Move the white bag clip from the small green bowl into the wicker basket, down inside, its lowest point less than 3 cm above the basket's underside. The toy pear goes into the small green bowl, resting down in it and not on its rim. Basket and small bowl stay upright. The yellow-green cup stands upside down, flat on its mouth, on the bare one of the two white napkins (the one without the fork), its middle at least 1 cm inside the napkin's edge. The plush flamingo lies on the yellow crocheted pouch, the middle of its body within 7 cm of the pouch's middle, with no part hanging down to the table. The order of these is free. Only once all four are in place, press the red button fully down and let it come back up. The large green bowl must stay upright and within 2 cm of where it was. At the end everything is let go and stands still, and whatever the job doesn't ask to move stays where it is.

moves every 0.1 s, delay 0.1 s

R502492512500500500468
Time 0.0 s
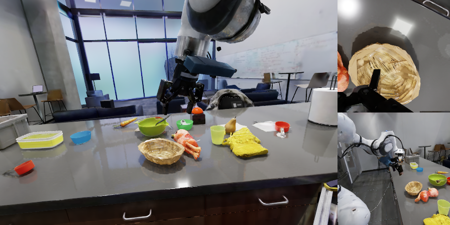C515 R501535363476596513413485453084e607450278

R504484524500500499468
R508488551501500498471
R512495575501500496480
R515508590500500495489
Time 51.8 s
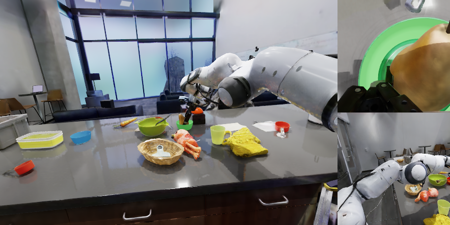C515 R518590492459591502513503599060e564511373

R501503497
R501503497
R501503497
R501503497
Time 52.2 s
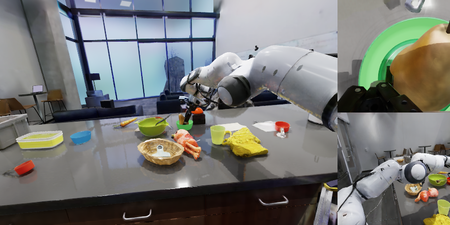C515 R518590492459591503513503599060e564510373

R501503497
R501503497
R501502497499500499514
R501501497499500499513
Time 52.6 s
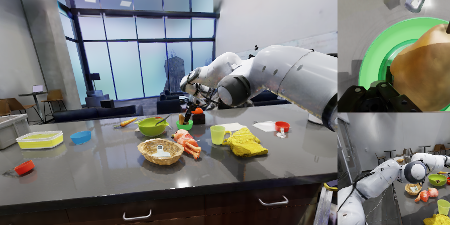C515 R518590492459591503513503599060e564510373

R501501497499500499513
R501498499499499499507
R500493501
R500490502
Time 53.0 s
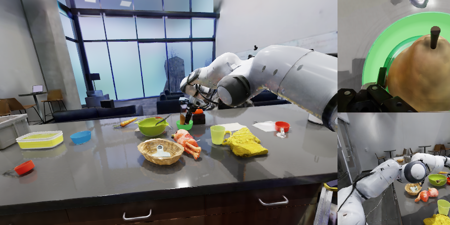C515 R519593491459591502514504599073e563510373

R500490503
R500490502
R500490503
R500490502
R500490502
R500491502
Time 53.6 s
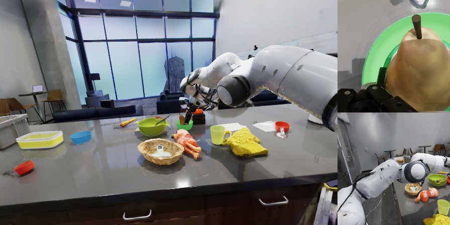C515 R518592491459591502513504599073e563510373

R501493501
R503496500
R504499499
R503500499
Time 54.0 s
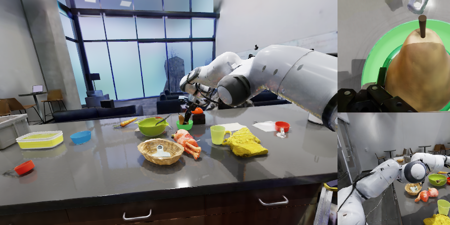C515 R518590492459591502512503599073e563510373

R502501500
hold
hold
R499502500
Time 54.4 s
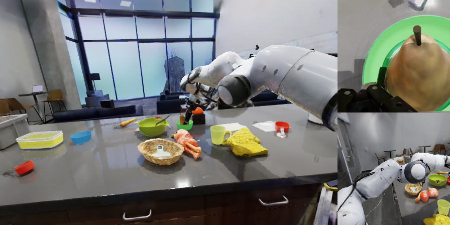C515 R519590491459591502512504599073e564510373

R499502501
R499502501
R499502501
R499502500
R499502500
hold
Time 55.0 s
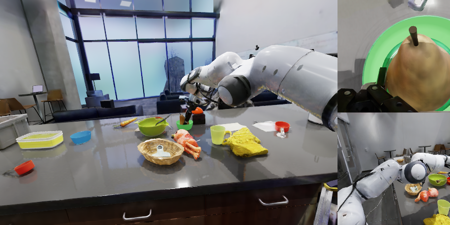C515 R519590491459591501513504599073e564510373

hold
hold
R503486501
R507472500
R513449499
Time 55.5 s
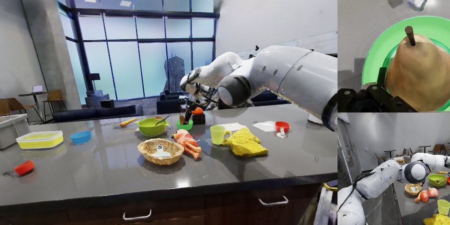C515 R519589492460591502513504599073e564510373

R518429497
R515414493500499501500
R510407490500498501500
R501424468505483497500
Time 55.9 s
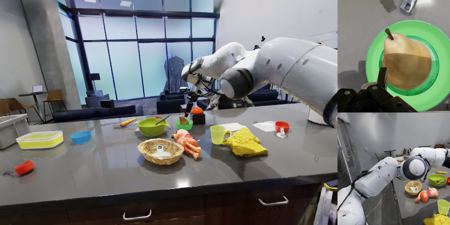C515 R522571493461592503512502599073e565503371

R494443448510468493500
R488472428514454489500
R485492413515447488500
R486505407514443488500
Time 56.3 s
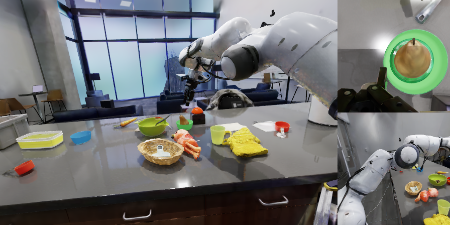C515 R521553484469595503482491598073e563488363

R490512401512441488500
R494516400510440489500
R494515401509439490500
R493515404507438491500
